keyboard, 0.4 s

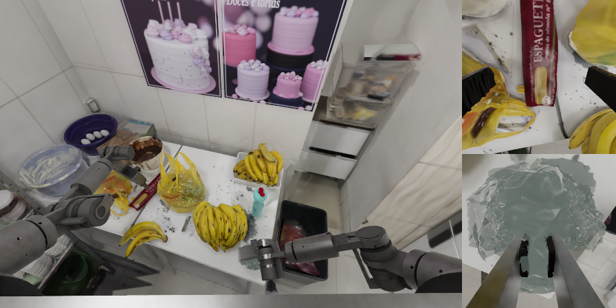R 103 1060 321, -3 99 16, 98 0 19, 12. L -481 957 652, 10 98 18, 87 1 -50, 96. Base. Camera 1087, 0 75 66, 100 0 0

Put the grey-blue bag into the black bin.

R> x10 L> x1
